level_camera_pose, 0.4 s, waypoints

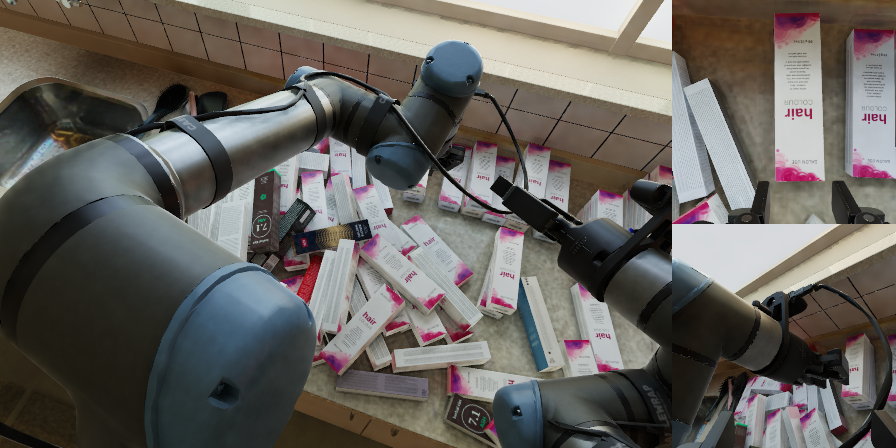R 242 476 324, -37 37 85, 77 63 6, 88. L 166 669 514, 7 97 25, 97 0 -25, 44. Camera 791, 1 87 50, 100 -1 0
R560619331463537585577563506088 L541667379507597525597500475044

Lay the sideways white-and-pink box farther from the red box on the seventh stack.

R555622329457530585573567513088
